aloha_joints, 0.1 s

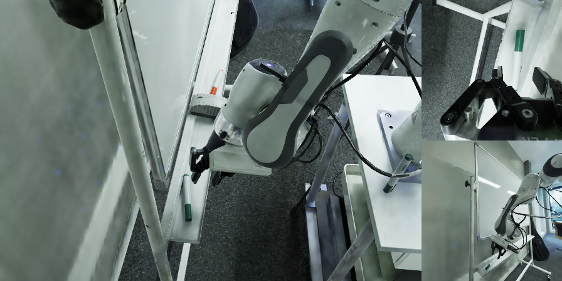R joints 22 29 2 -129 53 180 48, 572 181 97, 34 16 -93, 91 20 37, 50. Camera 513 692 846, 6 -65 -76, -100 -9 0
[0.384, 0.500, 0.041, -2.253, 0.923, 3.142, 0.840, 0.57]

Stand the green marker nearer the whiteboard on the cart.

[-0.006, 0.617, 0.411, -2.174, 0.999, 3.261, 0.613, 0.57]
